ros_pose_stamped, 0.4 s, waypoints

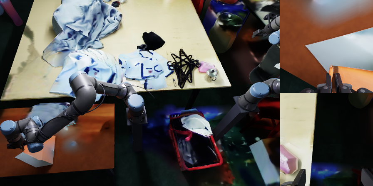R 371 -536 490, 46 -1 -89, 1 -100 2, 87. L -196 1288 178, -1 25 -97, 35 -91 -24, 9. Camera -671 527 1400, 56 -7 -83, -12 -99 0
right_pose: {position: {x: 0.3710, y: -0.5361, z: 0.4897}, orientation: {x: 0.972, y: 0.008, z: 0.236, w: 0.008}}
right_gripper: {position: 0.0869}
left_pose: {position: {x: -0.1958, y: 1.2879, z: 0.1780}, orientation: {x: -0.976, y: -0.176, z: -0.016, w: 0.126}}
left_gripper: {position: 0.0092}

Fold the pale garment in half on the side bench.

left_pose: {position: {x: -0.1954, y: 1.3953, z: 0.0647}, orientation: {x: -0.959, y: -0.226, z: 0.028, w: 0.166}}
left_gripper: {position: 0.0000}
